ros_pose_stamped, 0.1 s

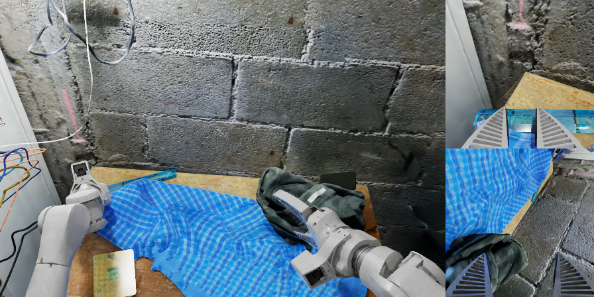R 550 -135 219, 76 42 -49, 24 52 82, 98. L 727 415 40, 70 33 -63, 44 -90 1, 40. Camera -12 -16 917, 73 5 -68, 8 -100 2
right_pose: {position: {x: 0.5496, y: -0.1354, z: 0.2185}, orientation: {x: 0.307, y: 0.807, z: 0.385, w: 0.326}}
right_gripper: {position: 0.0983}
left_pose: {position: {x: 0.7272, y: 0.4145, z: 0.0395}, orientation: {x: -0.878, y: -0.206, z: -0.422, w: 0.092}}
left_gripper: {position: 0.0403}

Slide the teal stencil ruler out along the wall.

right_pose: {position: {x: 0.5495, y: -0.1352, z: 0.2184}, orientation: {x: 0.307, y: 0.807, z: 0.385, w: 0.325}}
right_gripper: {position: 0.0995}
left_pose: {position: {x: 0.7364, y: 0.4204, z: 0.0281}, orientation: {x: -0.877, y: -0.205, z: -0.423, w: 0.097}}
left_gripper: {position: 0.0398}
